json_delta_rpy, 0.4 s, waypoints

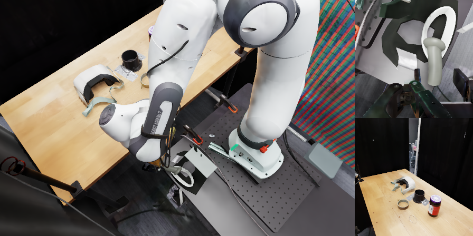R 141 311 56, -35 -24 -91, -47 88 -4, 50. Camera -88 427 913, 36 -29 -89, -64 -77 -1

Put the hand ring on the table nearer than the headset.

{"arm": {"position": {"x": -20.1, "y": -6.1, "z": -45.7}, "rotation": {"roll": -0.3, "pitch": -1.4, "yaw": 1.0}}}
